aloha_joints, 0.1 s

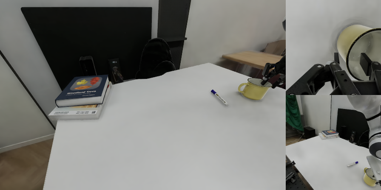R joints -13 34 -22 -118 44 146 -20, 490 -323 79, 15 12 -98, 73 65 20, 42. Camera 298 447 377, 75 -33 -58, -42 -91 -2
[-0.223, 0.597, -0.389, -2.065, 0.774, 2.552, -0.358, 0.47]

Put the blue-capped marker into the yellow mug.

[-0.218, 0.542, -0.409, -2.094, 0.754, 2.520, -0.343, 0.48]
